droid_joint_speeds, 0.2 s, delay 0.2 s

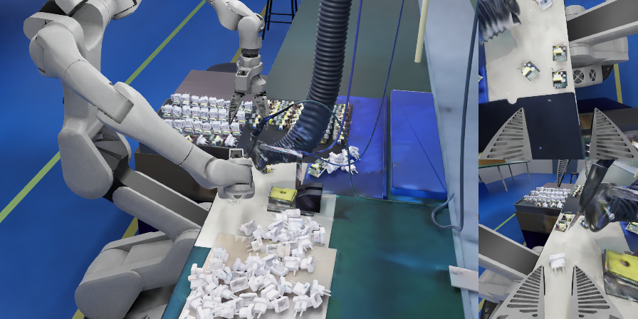R joints -1 -43 -128 -60 64 30 65, 478 -88 57, -19 76 -62, 97 24 -1, 52. L joints -29 67 127 -117 -21 37 -64, 453 264 114, 0 -9 -100, -99 11 -1, 119. Camera 820 -1704 1066, -17 86 -48, 98 20 0

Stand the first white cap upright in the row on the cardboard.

[0.01, 0.00, -0.01, -0.01, -0.01, -0.01, -0.01, 0.55, 0.00, 0.00, 0.00, 0.00, 0.00, 0.00, 0.00, 0.00]
